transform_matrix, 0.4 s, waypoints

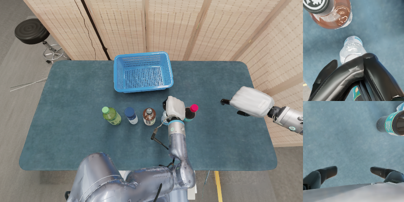R 447 -336 251, 1 0 -100, 53 85 0, 57, tips -12 93 120, -25 140 134, -27 83 82, -42 84 70, -57 82 62. L 446 -91 159, 0 0 -100, 95 -31 0, 55, tips 18 90 124, 34 136 135, 32 80 80, 45 82 66, 61 82 59. Camera 264 -8 740, 38 1 -92, 4 -100 1
right matrix: -0.848 0.530 0.005 0.447 0.530 0.848 -0.003 -0.336 -0.006 0.001 -1.000 0.251; gripper: 0.057; thumb: -0.012 0.093 0.120; index: -0.025 0.140 0.134; middle: -0.027 0.083 0.082; ring: -0.042 0.084 0.070; little: -0.057 0.082 0.062
left matrix: 0.313 0.950 0.002 0.446 0.950 -0.313 0.005 -0.091 0.005 0.000 -1.000 0.159; gripper: 0.055; thumb: 0.018 0.090 0.124; index: 0.034 0.136 0.135; middle: 0.032 0.080 0.080; ring: 0.045 0.082 0.066; little: 0.061 0.082 0.059

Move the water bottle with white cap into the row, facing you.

right matrix: -0.848 0.530 0.005 0.447 0.530 0.848 -0.003 -0.336 -0.006 0.000 -1.000 0.251; gripper: 0.062; thumb: -0.012 0.093 0.119
left matrix: 0.536 0.844 0.004 0.434 0.844 -0.536 0.007 -0.044 0.008 -0.001 -1.000 0.271; gripper: 0.061; thumb: 0.018 0.090 0.123
